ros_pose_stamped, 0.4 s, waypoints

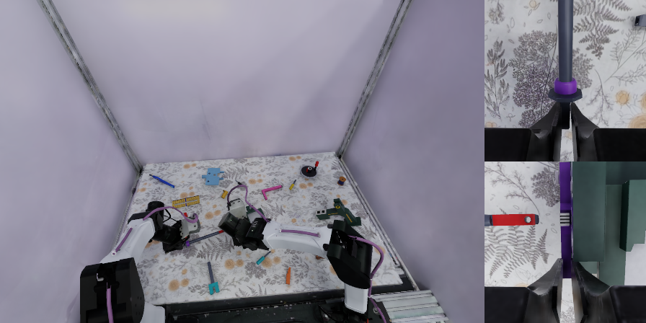R 282 49 73, 62 17 -76, 26 -97 -1, 10. L 266 276 59, 12 -48 -87, -96 -26 1, 9. Camera -95 53 879, 70 -5 -72, -9 -100 -2
right_pose: {position: {x: 0.2817, y: 0.0489, z: 0.0732}, orientation: {x: -0.931, y: -0.119, z: -0.342, w: 0.049}}
right_gripper: {position: 0.0098}
left_pose: {position: {x: 0.2662, y: 0.2764, z: 0.0595}, orientation: {x: 0.769, y: -0.585, z: 0.202, w: 0.159}}
left_gripper: {position: 0.0089}

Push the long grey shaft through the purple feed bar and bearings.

right_pose: {position: {x: 0.2815, y: 0.0488, z: 0.0731}, orientation: {x: -0.931, y: -0.120, z: -0.342, w: 0.049}}
right_gripper: {position: 0.0000}
left_pose: {position: {x: 0.2698, y: 0.2648, z: 0.0586}, orientation: {x: 0.771, y: -0.581, z: 0.205, w: 0.162}}
left_gripper: {position: 0.0000}
